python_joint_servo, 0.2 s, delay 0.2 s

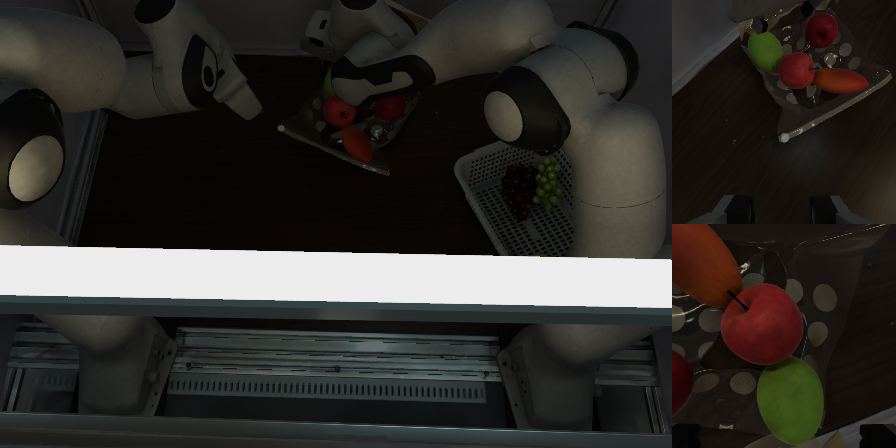R joints 28 37 7 -99 -20 148 -66, 590 2 140, 26 5 -96, 32 94 14, 77. L joints -31 -8 7 -149 -27 158 100, 445 207 236, 22 -30 -93, -81 -59 0, 27. Camera -298 19 1150, 45 -1 -89, 3 -100 2
right.servo_j([0.490, 0.643, 0.130, -1.728, -0.343, 2.590, -1.159])
right.gripper.move(0.077)
left.servo_j([-0.542, -0.141, 0.130, -2.605, -0.479, 2.756, 1.737])
left.gripper.move(0.027)

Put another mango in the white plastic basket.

right.servo_j([0.507, 0.674, 0.117, -1.680, -0.378, 2.590, -1.150])
right.gripper.move(0.078)
left.gripper.move(0.028)
